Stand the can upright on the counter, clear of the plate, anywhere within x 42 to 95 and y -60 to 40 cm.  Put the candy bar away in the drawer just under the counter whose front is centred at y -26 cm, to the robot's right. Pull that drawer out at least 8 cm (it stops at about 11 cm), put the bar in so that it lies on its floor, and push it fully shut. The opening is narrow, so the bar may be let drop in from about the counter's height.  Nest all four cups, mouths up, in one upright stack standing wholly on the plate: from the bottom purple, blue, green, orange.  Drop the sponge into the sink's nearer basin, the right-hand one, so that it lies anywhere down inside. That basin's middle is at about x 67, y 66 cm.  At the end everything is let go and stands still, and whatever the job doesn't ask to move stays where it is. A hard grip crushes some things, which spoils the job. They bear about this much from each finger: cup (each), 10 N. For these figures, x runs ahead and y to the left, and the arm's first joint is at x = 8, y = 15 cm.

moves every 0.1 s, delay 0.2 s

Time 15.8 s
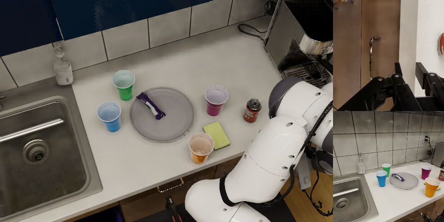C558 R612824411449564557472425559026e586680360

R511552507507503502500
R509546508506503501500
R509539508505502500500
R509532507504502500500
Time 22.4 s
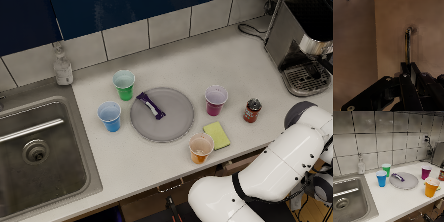C558 R615855406447553566481417552008e603710363

R510500473
R508500477
R508500478
R508500478
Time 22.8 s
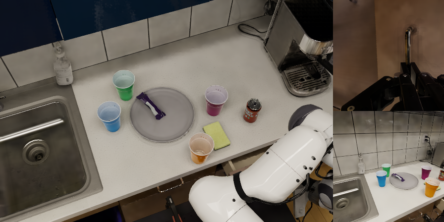C558 R617855400447553566481417552008e605710361

R509500477
R509500476
R509500476
R509500477
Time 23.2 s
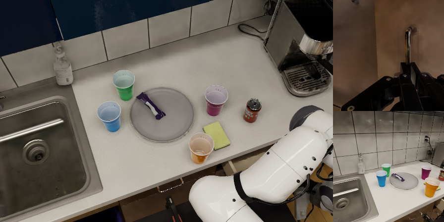C558 R618855398447553566481417552008e606710360

R508500478
R507500481
R506500483
R506500484
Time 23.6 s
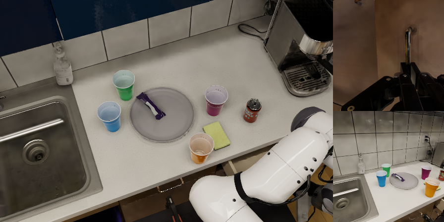C558 R619855396447553566481417552008e606710359

R506500484
R506500484
R506500484
R506500484
R506500484
R506500484499499499518
R506500484499499499518
R506500484500499499517
R502498488501499500508
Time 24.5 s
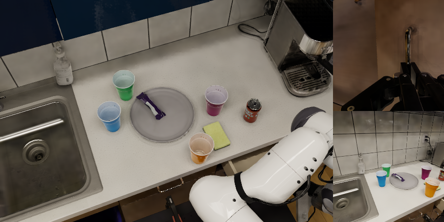C558 R620856395448554566481417553017e607710359

R499498493
R498498495
R497499496
R497499498
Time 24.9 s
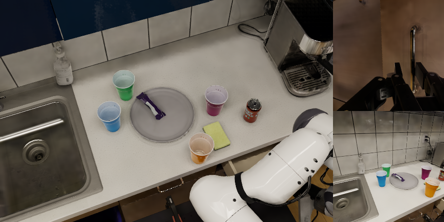C558 R621855392448554566480417552026e607710358

R497499501
R497499504
R497498504
R503492497500498500500
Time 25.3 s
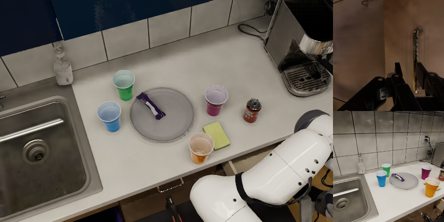C558 R621856391448554566480417552026e608710357

R509486489500497498500
R505472491500491493500
R498458495500486489500
R482441506499482486536
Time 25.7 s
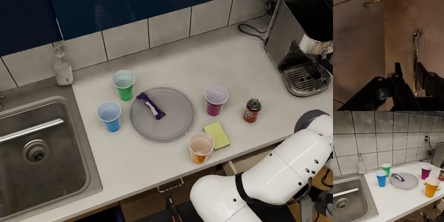C558 R621855390446555564478417552026e607709357

R466431514498480485536
R456431519498482485533
R453435518498484487525
R449439516499485487516
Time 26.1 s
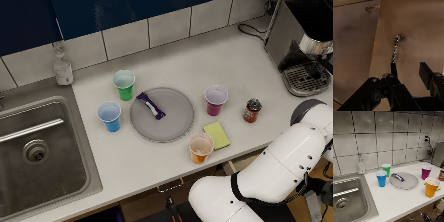C558 R619843391442561555459421545042e601697359

R448441513499485487507
R446444514499484486500
R444445516500484486500
R446451516500485487500
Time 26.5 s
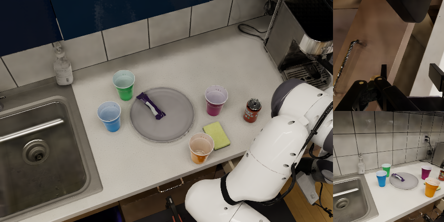C558 R603826400441570541440428536061e583677360

R450457515500487488500
R454462513499489490500
R456466512499491491500
R457467512499491491500
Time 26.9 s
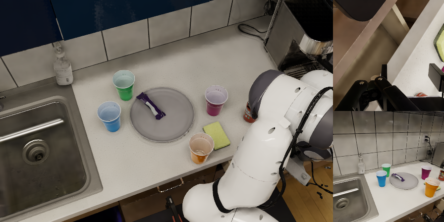C558 R589815407444577531426437522061e569665356

R458469512499492491500
R458468512499492491500
R457468512499492492500
R457468512500492492500
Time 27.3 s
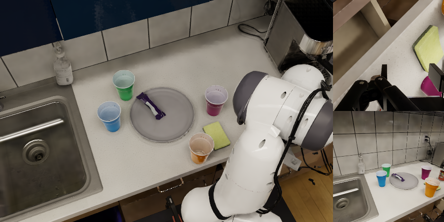C558 R579809412448582525419444514061e560659351

R457468512500492492500
R457469512500493492500
R458469511500493492500
R457471511500493493500
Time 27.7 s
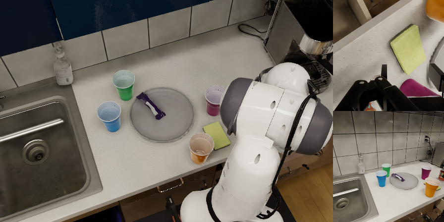C558 R567802417452586519413451503061e553655344

R457472511500493493500
R457474512500493493500
R457477512501493493500
R456480513501493493500
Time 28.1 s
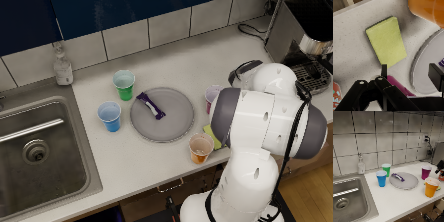C558 R553793423458590513409459491061e547652338

R456482514501493493500
R456486515501492492500
R456489518501492493500
R456492520502492493500
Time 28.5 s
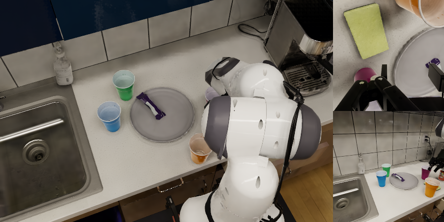C558 R542789427464593511408466480061e544651336

R456497522502493493500
R456503523501493493500
R456507523501493492500
R457511525500492492500
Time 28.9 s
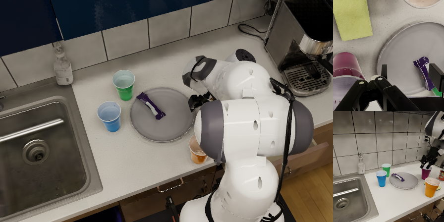C558 R529787433470595510409475468061e541651336

R457513525499492492500
R457514526499492492500
R457515527498493492500
R456516527498493491500
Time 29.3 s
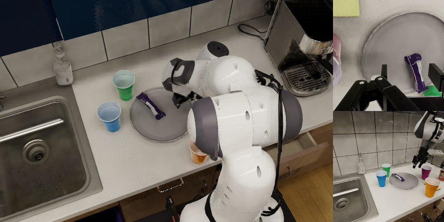C558 R515788440479598508412485455061e537653343

R456516526498493491500
R455517525497492491500
R458517523495493491500
R464517521495494492500
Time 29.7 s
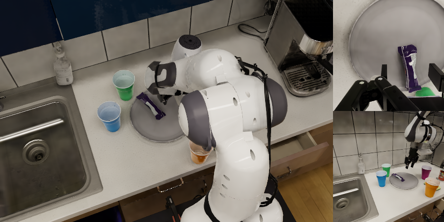C558 R504791446487599507416493446061e533657350

R471515518495496492500
R479516515496498493500
R485516512496499494500
R489516509496500495500
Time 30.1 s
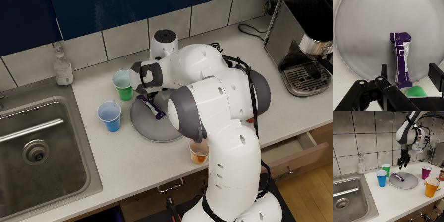C558 R492795451494600504422497438061e528662358

R492514506496501496500
R494512505497501496500
R495511504497502496500
R496508502497502497500
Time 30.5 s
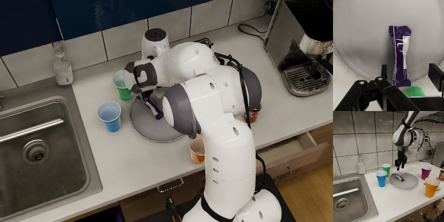C558 R488798454497600502424499435061e525665362

R498509501498503497500
R499510500498503497500
R500510499498503497500
R500508499498503498500
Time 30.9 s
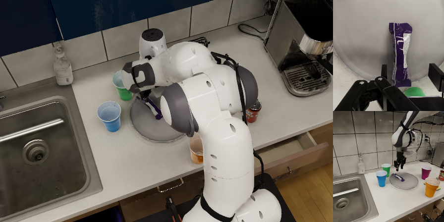C558 R487800455498600501425499434061e524667364

R500506499498503498500
R500504499499503498500
R500503499499503498500
R500503499499503498500
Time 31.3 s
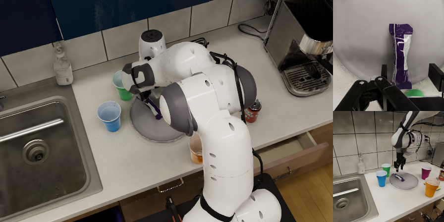C558 R487802455498600501425499434061e523668365

R500503499499503498500
R500502499
hold
hold
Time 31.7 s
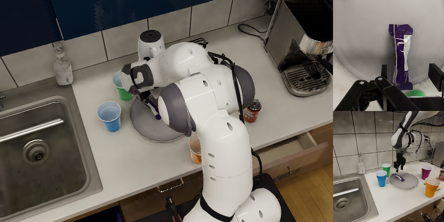C558 R487802455500600501424500435061e523668365

hold
hold
hold
hold
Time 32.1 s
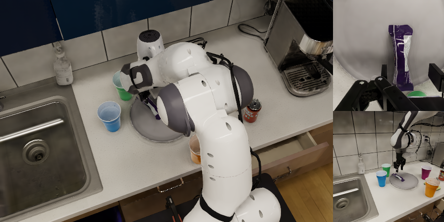C558 R487802455500600500423500436061e522669365

hold
R499497500500498501500
R498493502500495501500
R495506505500495501500
R492520508499494501500
R492529506499495501500
R493535505499496501500
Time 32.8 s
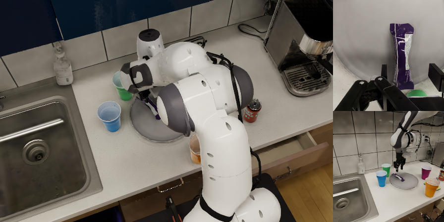C558 R487802456501600500424501435061e522669366

R494535505500496501500
R494531506501497502500
R495526506502497502500
R495521506502497502500
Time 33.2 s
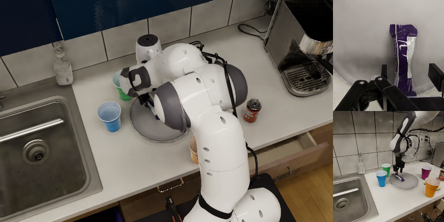C558 R486811456502600498425500434061e520674370

R495517505502497502500
R495513505502497502500
R496512504502497502500
R496511504502497502500
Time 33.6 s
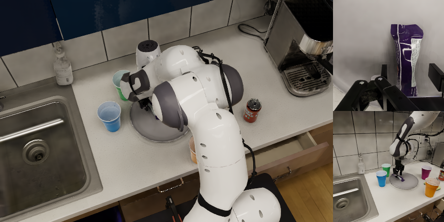C558 R486818456502600498425500434061e519678373

R496511504502497502500
R496511504502497502500
R496508503502497502500
R496505503502498502500
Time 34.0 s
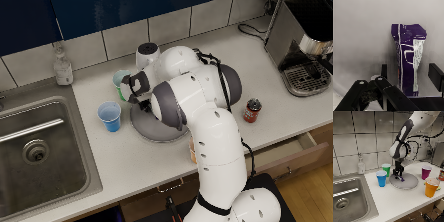C558 R486821457502600498425500434061e518679374

R496503503501498502500
R496501503501498502500
R497501503501498502500
R497501502501498502500
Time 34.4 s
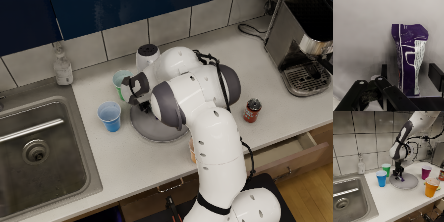C558 R486822457502600498425500434061e518680375

R497501502501498502500
R497501501
R498501500
hold
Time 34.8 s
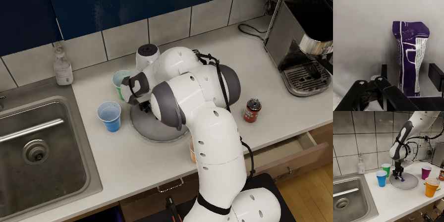C558 R485822457501600499426500433061e518680375

hold
hold
hold
hold
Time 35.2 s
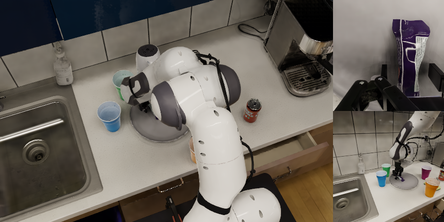C558 R485823458500600500427500432061e518681375

hold
hold
hold
hold
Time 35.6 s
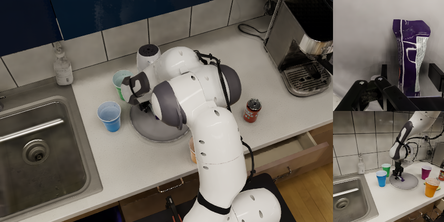C558 R485823458500600500426500432061e518681376

hold
hold
R501500499500500500460
R501500499500500500460
R501500499500500500460
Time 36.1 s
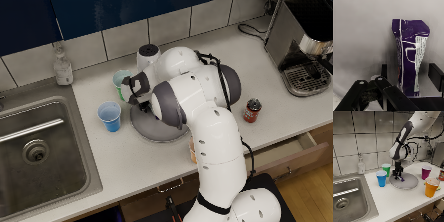C558 R485823458500600499426499433060e518681376

R501500499500500500460
R501500500500500500460
R501499500500500500469
R501499500500500500473
